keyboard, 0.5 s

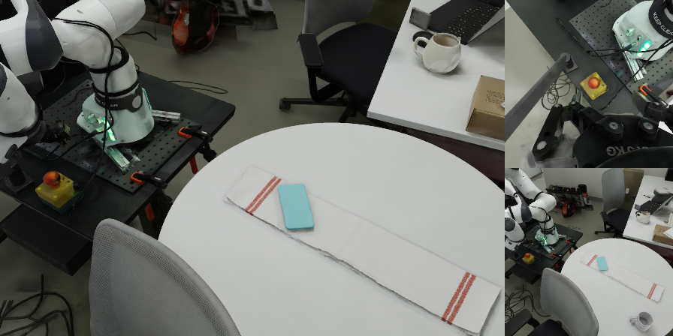R -485 747 780, -16 88 44, 94 0 34, 88. Camera 959, -2 72 69, 100 2 0

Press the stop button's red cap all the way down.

esc
